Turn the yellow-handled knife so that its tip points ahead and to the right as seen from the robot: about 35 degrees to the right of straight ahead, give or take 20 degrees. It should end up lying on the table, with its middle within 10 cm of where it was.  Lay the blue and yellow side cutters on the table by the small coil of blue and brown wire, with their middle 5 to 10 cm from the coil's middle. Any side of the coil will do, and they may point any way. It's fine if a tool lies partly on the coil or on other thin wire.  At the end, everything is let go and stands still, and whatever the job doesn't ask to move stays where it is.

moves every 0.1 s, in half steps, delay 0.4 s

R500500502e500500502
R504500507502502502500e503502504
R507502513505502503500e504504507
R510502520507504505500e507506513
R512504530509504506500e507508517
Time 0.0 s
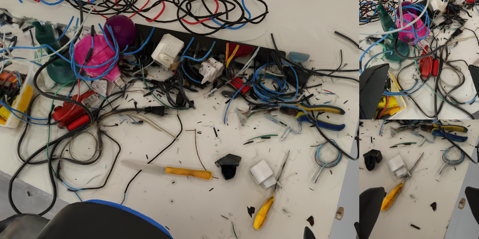C571 R562642253494559581600504505082e543638195 L419620304561558553567497426082e404613244

R514506538510504508500e511510522
R515508544510506510500e511510526
R516510550511506512500e512510530
R517512554511508514500e513510532
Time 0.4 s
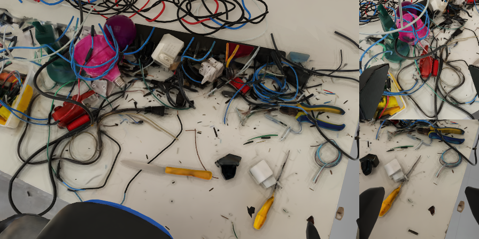C571 R564643256495556582600505502082e543639197 L419620304561558553567497426082e404613244

R516514560511508514500e513510536
R513514565509508513500e516510540
R510516567507508513500e517508544
R508518570503508514500e518506547
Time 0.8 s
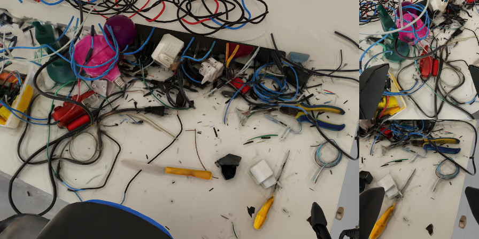C571 R567644264497550587599511497082e545641202 L419620304561558553567497426082e404613244

R504520573501508514500e516502550
R501522573499508515500e517500552
R496522572495508513500e515498552
R494520571492508510500e515494552
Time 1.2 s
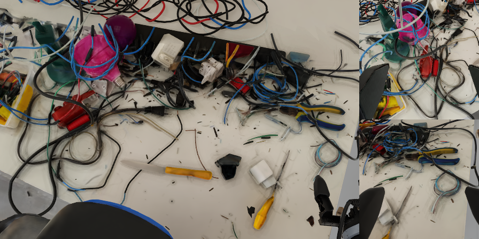C571 R571647275499545589598519491082e548643209 L419620304561558553567497426082e404613244

R489520567489508508500e515492552
R486522564487508507500e512490551
R486520560484508503500e510486551
R486516554484508499500e510484551
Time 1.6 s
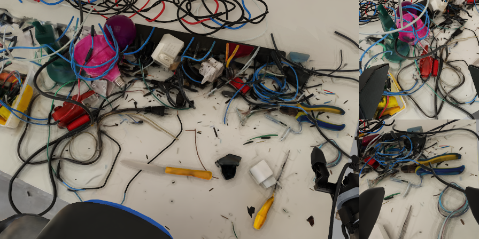C571 R572651288502547588595527483082e551643219 L419620304561558553567497426082e404613244

R488512549483508497500e508482549
R490510543483508495500e508480547
R491506536480508494500e507476545
R494504530482508491500e506476542
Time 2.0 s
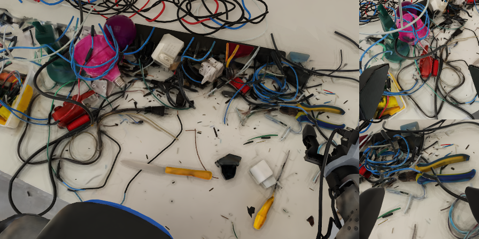C571 R571656299507555583593527474082e553642228 L419620304561558553567497426082e404613244

R495500526482506491500e504476540
R498496523484506489500e503476536
R500492518483506487500e503474534
R501490514485506489500e502476528
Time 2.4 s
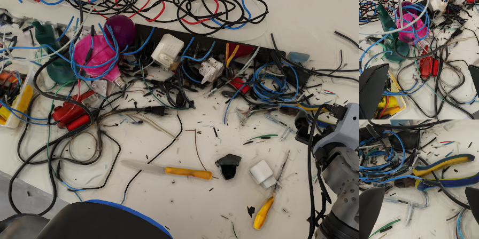C571 R570659305514565575591520465082e554639236 L419620304561558553567497426082e404613244

R500486512488506490500e501478524
R502484510492506489500e502480520
R502484508494504491500e501484516
R502482510498502492500e501486514
